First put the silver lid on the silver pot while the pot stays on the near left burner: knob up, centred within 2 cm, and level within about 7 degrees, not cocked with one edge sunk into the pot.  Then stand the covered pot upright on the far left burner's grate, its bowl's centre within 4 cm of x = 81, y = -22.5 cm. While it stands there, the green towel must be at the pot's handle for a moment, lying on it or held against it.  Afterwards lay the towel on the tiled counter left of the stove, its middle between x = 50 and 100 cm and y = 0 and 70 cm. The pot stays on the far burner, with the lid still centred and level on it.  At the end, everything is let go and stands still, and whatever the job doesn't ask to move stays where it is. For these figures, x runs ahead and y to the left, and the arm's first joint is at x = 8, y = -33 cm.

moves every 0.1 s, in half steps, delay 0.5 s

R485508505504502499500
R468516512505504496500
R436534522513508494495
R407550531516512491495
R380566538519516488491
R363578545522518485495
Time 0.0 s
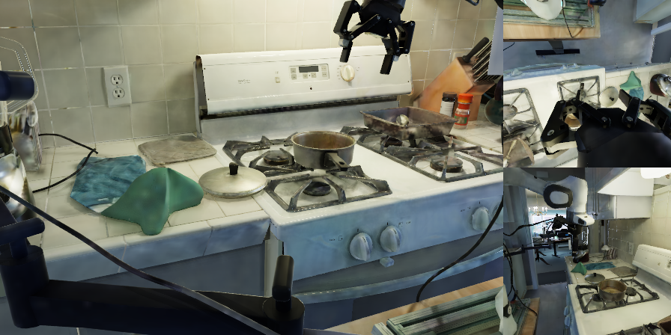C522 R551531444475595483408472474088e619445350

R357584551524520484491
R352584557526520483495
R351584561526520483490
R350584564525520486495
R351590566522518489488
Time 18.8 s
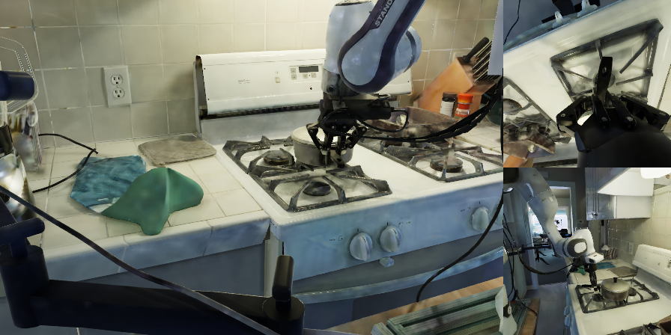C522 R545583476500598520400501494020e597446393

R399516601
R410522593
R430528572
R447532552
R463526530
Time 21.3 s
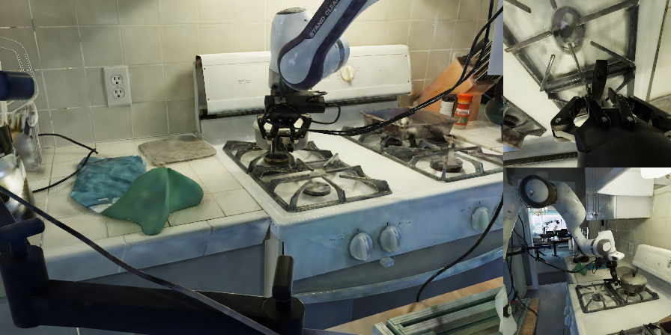C522 R519590504498598521400499492044e585462418

R504500492
R504500492
R503500495
R501500497
hold
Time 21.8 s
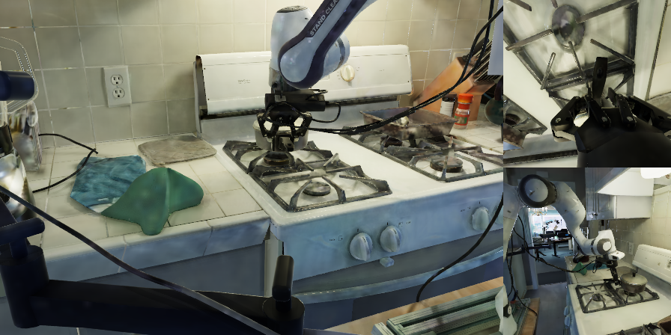C522 R520589505498598521400499493044e585462417

hold
hold
R501484496
R500466492
R501430483
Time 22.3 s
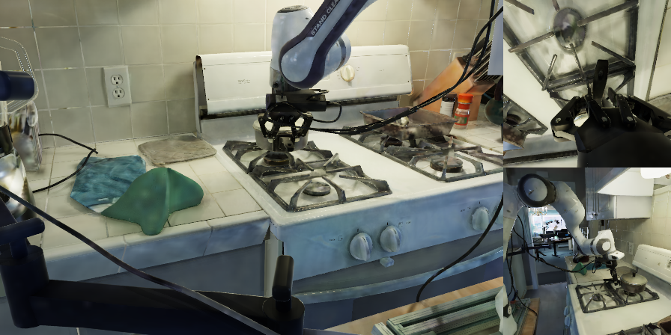C522 R520589504498598521400500493044e585460416

R500400473497502499500
R476388445494514500505
R453386418492524500505
R423414394489536504511
R401442378487544504508
R390468375487550504513
R387480380484552503507
R383482388485556505513
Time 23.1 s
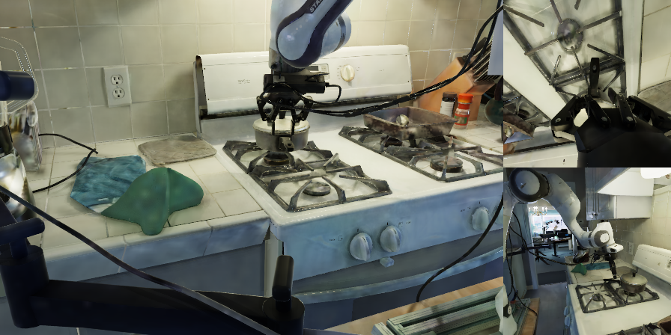C522 R518574500499598521400499500049e586456409

R381480393485556505508
R377484396485560505515
R373490395483560505508
R371500396485550505509
R368508394486538502500
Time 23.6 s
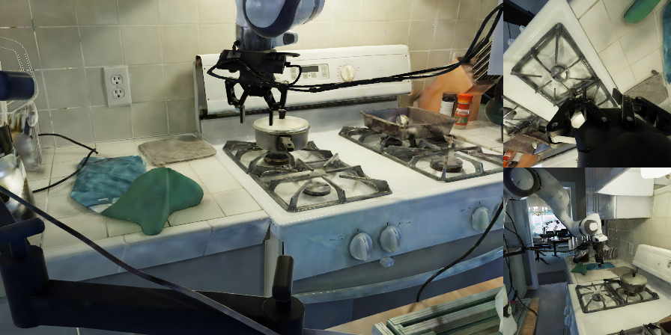C522 R499565476501599514405497530065e583452400

R368518394488530502505
R368526394488528502500
R380528405488524502505
R393530418490522501500
R415524443490518501500
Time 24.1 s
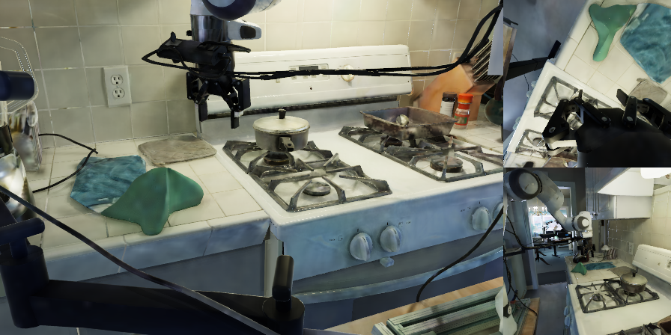C522 R476561452501600507421497561083e576454396

R434520462492514500500
R455514485494508500500
R470510497494506500500
R478508503494504500500
R482508503494502500500
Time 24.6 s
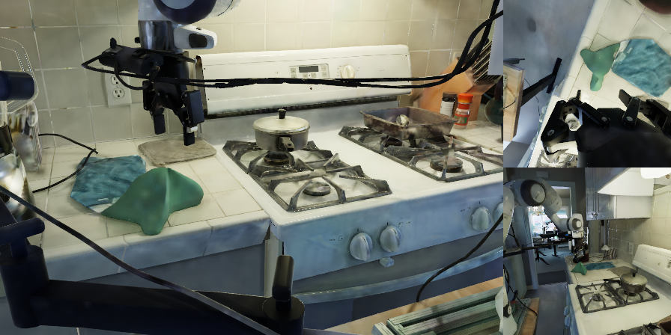C522 R460564434500600504429498570088e568458396

R484508503
R484510503
R486510502
R488508502
R494504500
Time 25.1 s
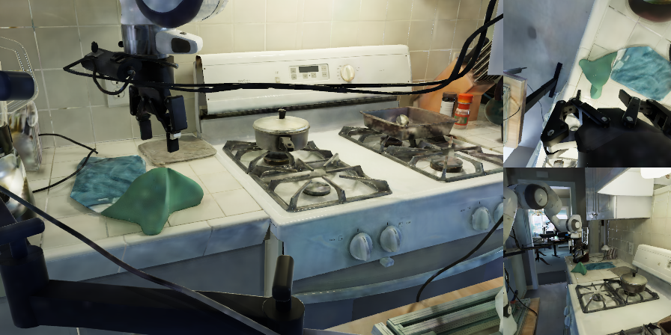C522 R456564432500600503431498572088e565460396

hold
hold
R504496499
R504496499
R504498499
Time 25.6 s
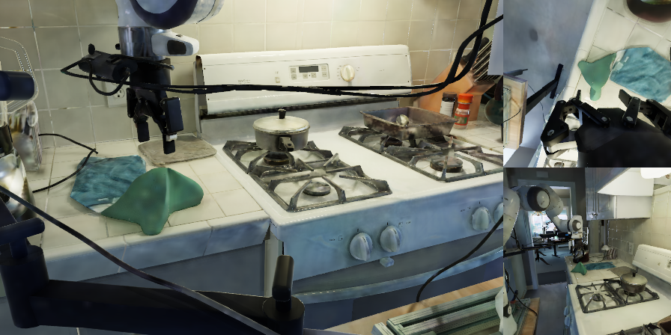C522 R454566432500600501432500573088e563462397

R504498501
R504498501
R504498501
R504498501
R504498501
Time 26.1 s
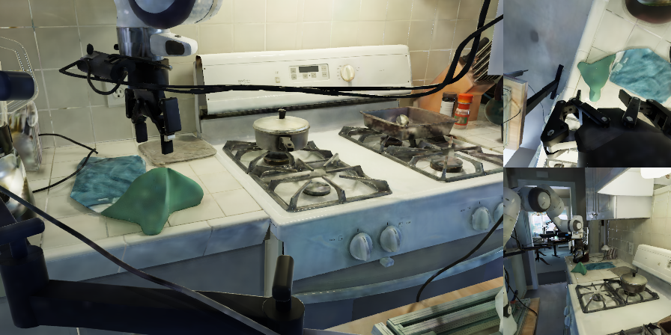C522 R454566432500600500432500573088e563462398

R504498499
R504498499
R504498499
R504498499
R504500499
R504500499
R504502499
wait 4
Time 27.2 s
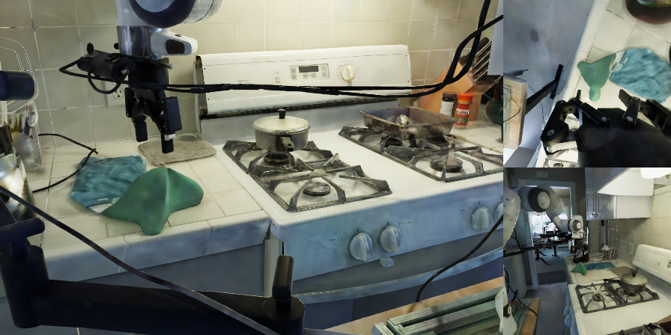C522 R454565432500600500431500573088e563462398

hold
R497514503
R497528505
R495550506
R492570507
R488582508
R485588507
R483586507
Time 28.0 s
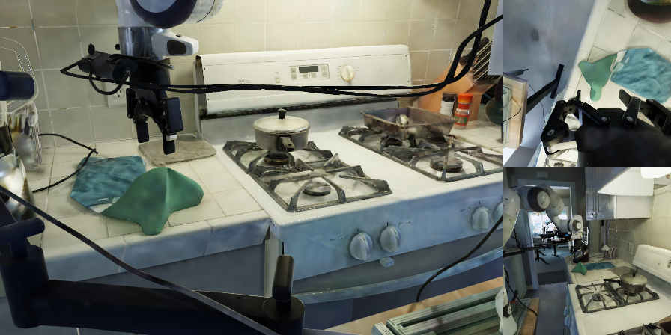C522 R455567432501600500431501573088e563462398

R483584505
R483570505
R483558505506498500500
R481540506506498500500
R482524508506498500500
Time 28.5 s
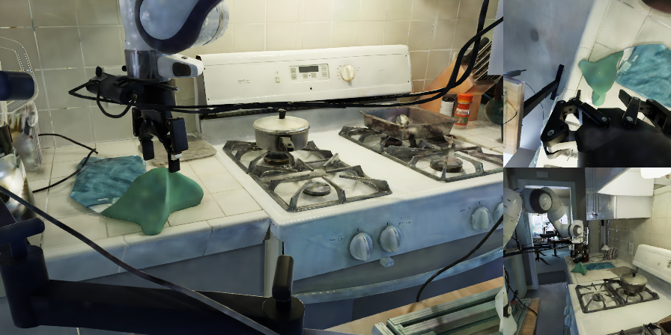C522 R456579432501600498432502573088e561465400

R482516508506498500460
R482512510506500500460
R482512510506500500460
R484512509506500500460
R489520505506500498460
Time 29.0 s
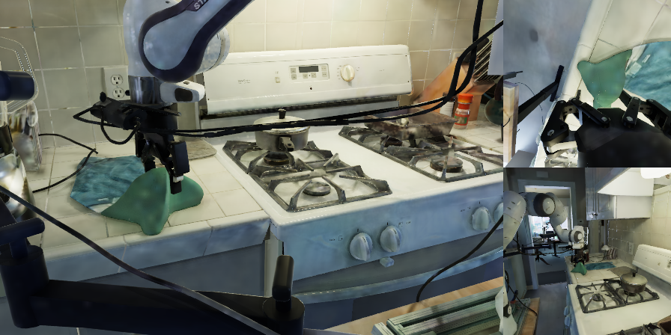C522 R456586432501600497432502573088e559467401

R499528503505500496460
R504536501503500495460
R508540498503500495461
R508544493500500494470
R508544493500500494472
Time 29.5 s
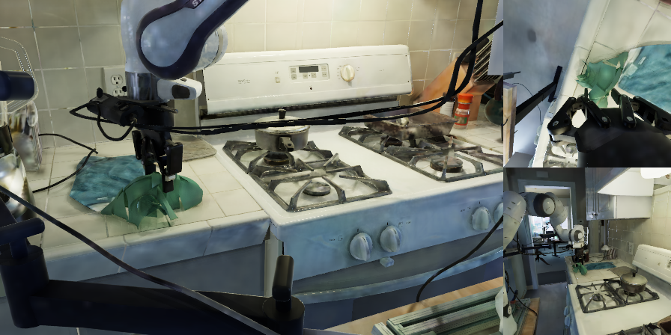C522 R454583433498600499432500573049e558467401

R508544493500500494472
R508544493500500494472
R508544493500500494490
R508544493
R508544493
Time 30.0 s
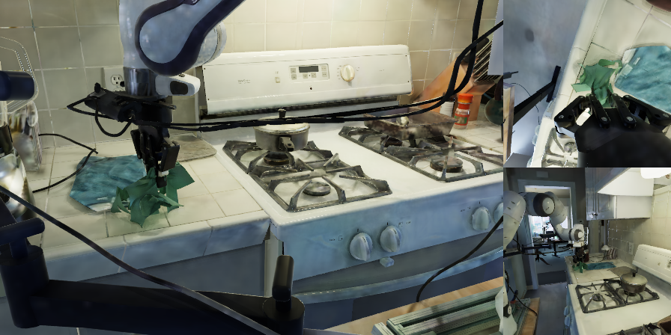C522 R453582434498600500431498573029e559467401

R508544493
R508544493
R508544493500500494490
R508544493500500494490
R508544493
R508544493500500494490
R508544493500500494490
R508544493500500494490
R508544493500500494490
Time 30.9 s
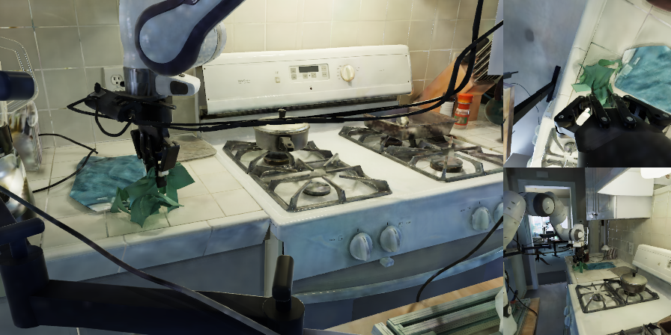C522 R453582434498600500431498573029e559467401

R508544493500500494490
R508544493500500494490
R508544493500500494490
R508544493500500494490
R508544493500500494490
